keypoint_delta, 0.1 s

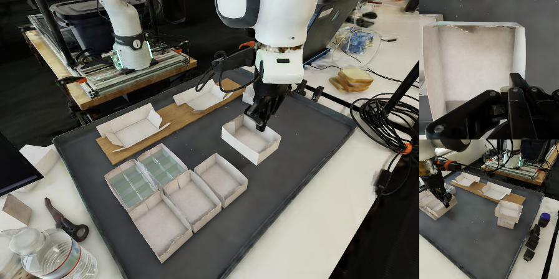R 134 351 389, 2 100 1, 75 -2 66, 2. Camera 469, 0 72 70, 100 -1 0

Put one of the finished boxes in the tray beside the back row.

R503539495501500506494500500
